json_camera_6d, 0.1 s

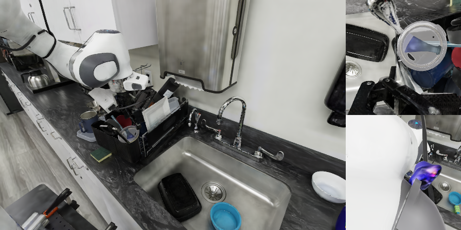R -162 34 691, 6 78 62, -66 -44 61, 87. Camera 740, -3 -86 -51
{"arm": {"position": [-0.162, 0.034, 0.691], "rotation": [-0.750, 0.448, -0.487, -0.659, -0.437, 0.612], "gripper": 0.087}}

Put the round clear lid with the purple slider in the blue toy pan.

{"arm": {"position": [-0.155, 0.053, 0.714], "rotation": [-0.739, 0.457, -0.496, -0.671, -0.432, 0.603], "gripper": 0.088}}
